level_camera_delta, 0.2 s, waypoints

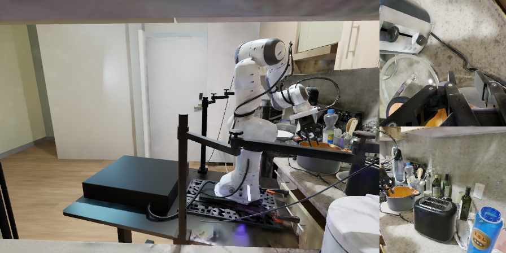R 677 343 1024, 17 86 -47, -74 43 51, 30. Camera 687, 0 23 97, 100 0 0

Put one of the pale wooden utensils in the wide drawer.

R554464555506529468501
